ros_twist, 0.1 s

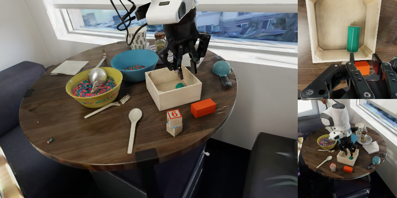R 607 -314 99, 17 -5 -98, 87 -45 18, 37. Camera 237 -578 362, 51 60 -61, 71 -70 -10

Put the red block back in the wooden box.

twist: {linear: {x: -0.022, y: -0.079, z: -0.043}, angular: {x: 0.09, y: 0.17, z: -0.01}}
gripper: {position: 0.077}
